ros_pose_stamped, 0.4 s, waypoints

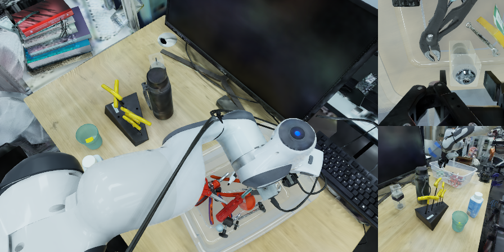R 786 -215 89, 21 -6 -98, 26 97 0, 54. Camera 424 -219 854, 28 35 -89, 78 -62 0
pose: {position: {x: 0.7861, y: -0.2148, z: 0.0895}, orientation: {x: 0.128, y: 0.986, z: -0.016, w: 0.109}}
gripper: {position: 0.0537}

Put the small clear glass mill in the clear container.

pose: {position: {x: 0.7321, y: -0.2003, z: 0.1807}, orientation: {x: 0.129, y: 0.986, z: -0.012, w: 0.103}}
gripper: {position: 0.0544}
